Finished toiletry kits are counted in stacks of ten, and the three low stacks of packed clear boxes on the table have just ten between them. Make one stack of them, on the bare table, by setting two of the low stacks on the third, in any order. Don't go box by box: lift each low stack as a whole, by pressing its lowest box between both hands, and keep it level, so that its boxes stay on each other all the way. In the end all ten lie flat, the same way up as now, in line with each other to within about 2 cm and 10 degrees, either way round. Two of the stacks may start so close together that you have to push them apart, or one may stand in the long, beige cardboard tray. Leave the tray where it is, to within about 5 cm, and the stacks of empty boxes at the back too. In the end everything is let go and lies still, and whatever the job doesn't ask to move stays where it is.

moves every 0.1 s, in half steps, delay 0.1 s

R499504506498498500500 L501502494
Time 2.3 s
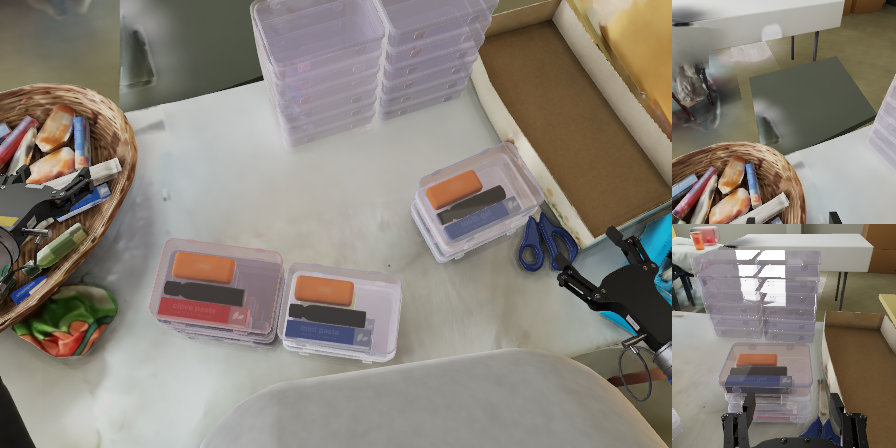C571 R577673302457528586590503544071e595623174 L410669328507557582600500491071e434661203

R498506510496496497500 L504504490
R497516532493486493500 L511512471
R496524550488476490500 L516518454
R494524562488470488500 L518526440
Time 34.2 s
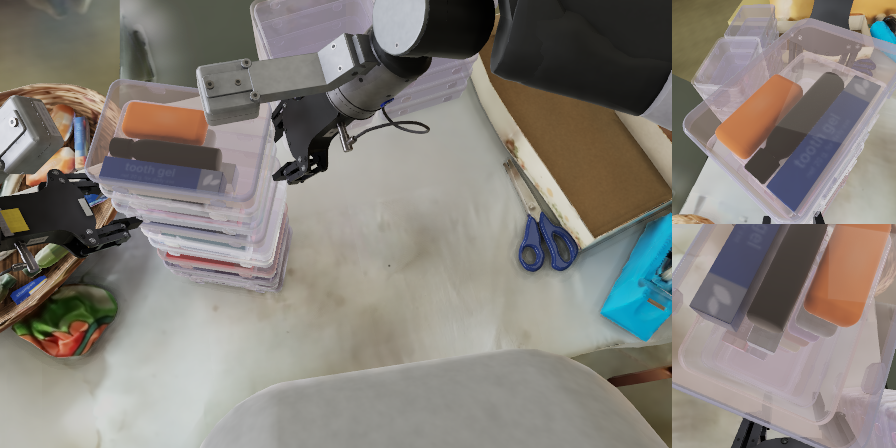C571 R483647320449586498478488597038e594593300 L442646307553574543553511416040e387591200

R494498489 L513502496
R494498489 L513502496
R494500489 L513504496
R494500489 L513502496
R494498489 L513502496
R494498489 L513504496
R494500489 L513502496
R494500489 L513502496
R494498489 L513504496
R494498489 L513502496
R494500489 L511502496
R495500491 L511504496
R497500491498498500514 L507504497498502500514
R499502494498498500505 L502504498
R499502496498498500513 L502502498498500500510
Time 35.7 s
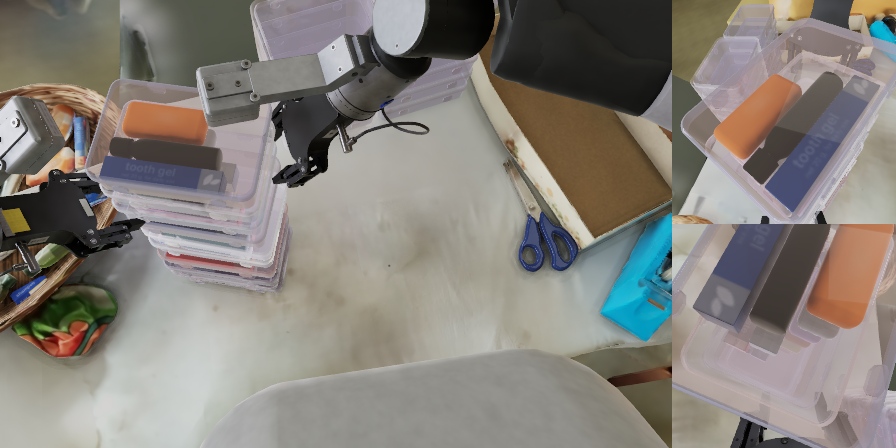C571 R483647320449586498477489597044e594593300 L443647307553574542552511415048e387591200

R500500500500500498509 L498502500
R512486502500500498508 L489488492
R524472504 L478474484
R540468503 L460468487
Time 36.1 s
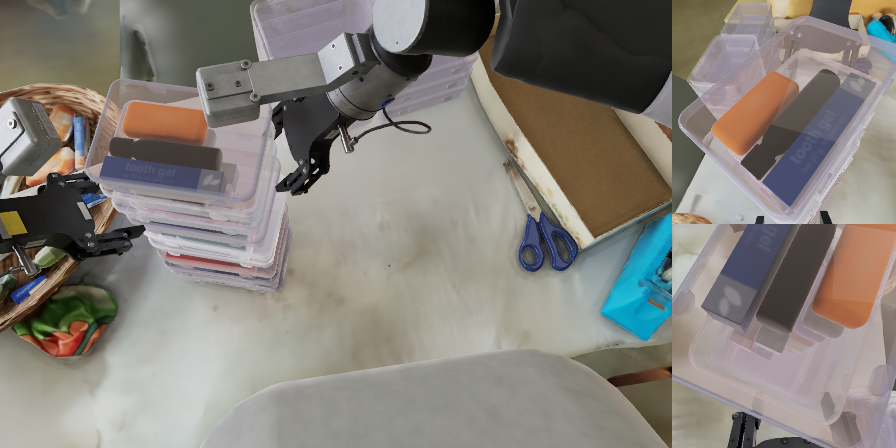C571 R484646319450586496476490597055e595592300 L442646305553574541552510415053e387591199

R545472500 L450472494
R540476501 L456478499
R533482499 L464484500
R529486499 L470488499
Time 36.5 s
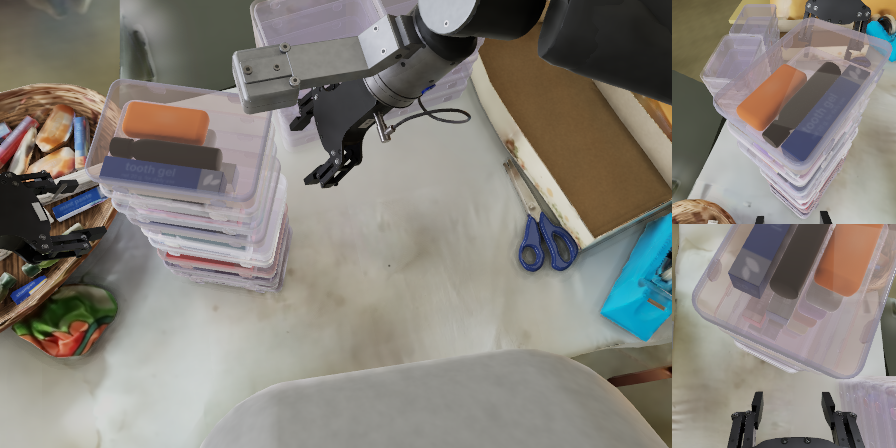C571 R492641319450586496476490597055e601589297 L433641304553574541552510415053e388588195

R525490498 L474490500
R520492499 L480490501
R516492499 L484492501
R514494498 L486492500
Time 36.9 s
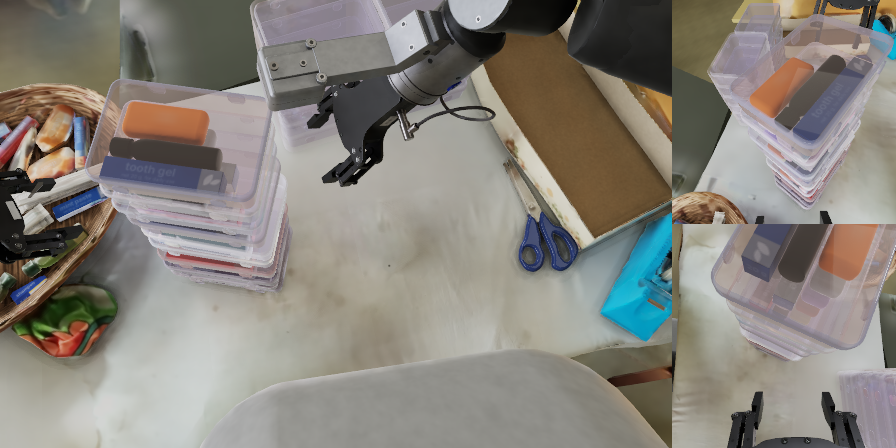C571 R497640319449586496476490597055e605588294 L428639304553574541552510415053e388588194

R513494498 L488492500
R508496499 L492494501
R508496501 L492496501
R510496500 L490496498
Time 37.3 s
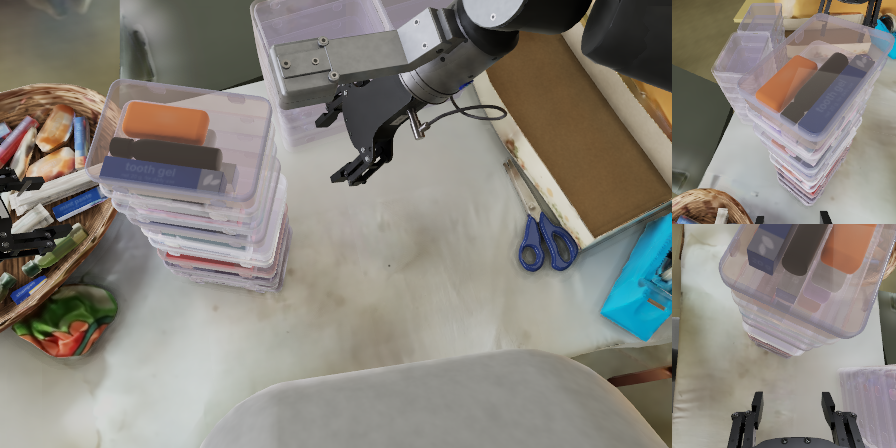C571 R499639318449586496476490597055e607588293 L426639304553574541552510415053e389588194

R510496500 L490494500
R506498499 L496496501
hold
hold
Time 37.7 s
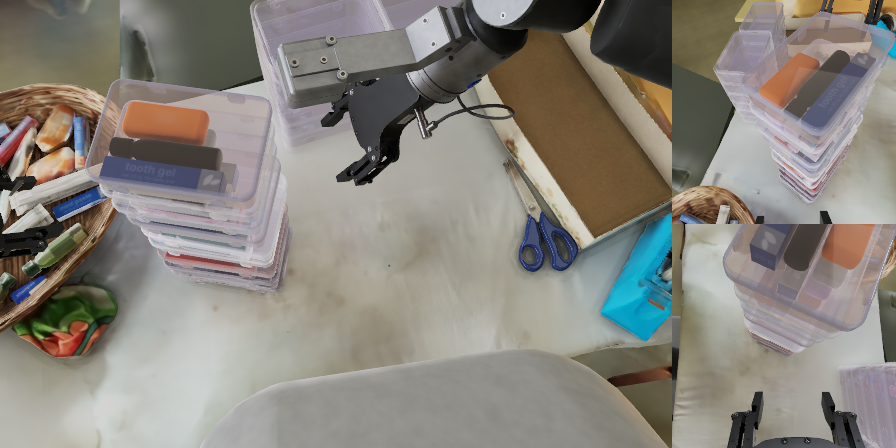C571 R500638318449586497476490597055e608588292 L425638303553574542553510416053e389588194

hold
hold
hold
hold
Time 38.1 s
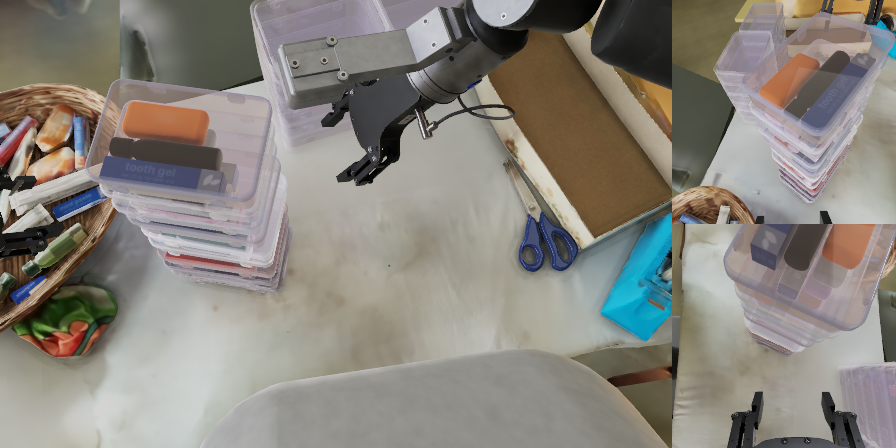C571 R500638318450586497476490597055e608588292 L425638304553574542553510416053e389588194

hold
hold
hold
hold
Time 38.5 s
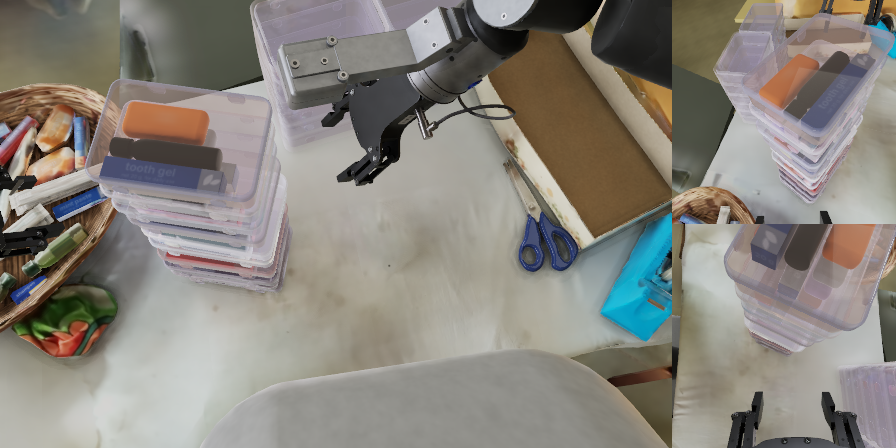C571 R500638318450586497476490597055e608588292 L425638304553574542552510415053e389588194

hold
hold
hold
hold
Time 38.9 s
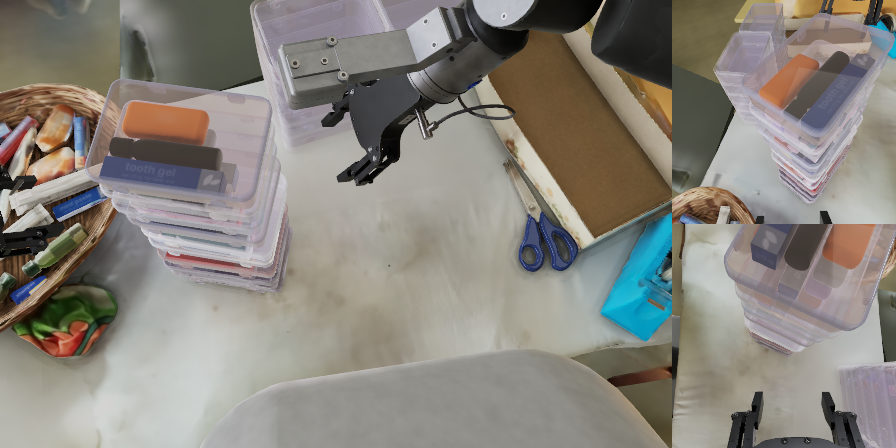C571 R500638318450586497476490597056e608588292 L425638304553574542552510415053e389588194

done
